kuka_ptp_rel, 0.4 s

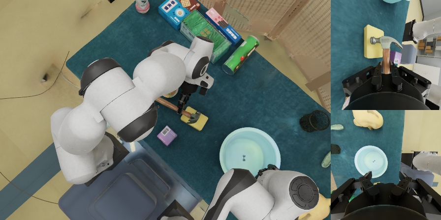R joints -1 -40 0 -153 0 112 44, 331 -256 317, -2 1 -100, -100 0 2, 85. L joints -27 26 19 -122 -30 104 39, 386 111 83, -63 -29 -72, -70 -20 69, 20. Camera 174 -7 1238, 14 14 -98, 71 -71 0

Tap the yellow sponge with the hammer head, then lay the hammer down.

L: PTP_REL {A1 -0.55, A2 -4.78, A3 -0.44, A4 -3.95, A5 3.53, A6 16.12, A7 0.49}
L: GRIP(0.0)
